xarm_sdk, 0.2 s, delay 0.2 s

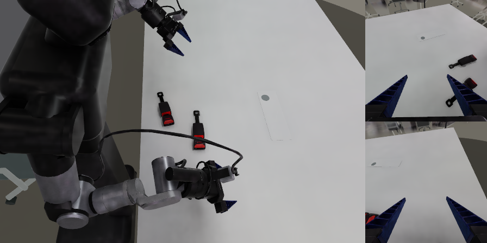R 445 -201 118, 79 17 -58, 13 -99 -11, 103. L 334 416 229, 73 -31 -61, -38 -93 2, 103. Camera 257 -518 960, 4 58 -81, 100 -6 0
right.set_servo_cartesian([445.1, -200.8, 118.0, -169.4, -53.5, -0.9])
right.set_gripper_position(850)
left.set_servo_cartesian([334.4, 415.6, 228.5, 177.9, -52.4, -20.5])
left.set_gripper_position(850)

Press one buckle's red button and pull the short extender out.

right.set_servo_cartesian([445.8, -149.7, 115.0, -147.4, -43.9, -19.8])
